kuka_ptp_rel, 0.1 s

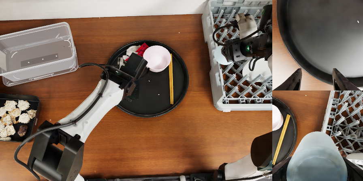R joints -10 99 99 -63 -11 -19, 418 -298 240, 47 10 -88, 19 -98 -1, 64. L joints -32 101 76 -50 -12 -25, 338 73 110, 31 3 -95, -10 -99 -6, 44. Camera 28 47 893, 37 -2 -93, -5 -100 0

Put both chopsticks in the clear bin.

R: GRIP(58.9)
L: PTP_REL {A1 -1.49, A2 2.27, A3 2.26, A4 0.07, A5 -0.72, A6 -1.95}
L: GRIP(44.2)
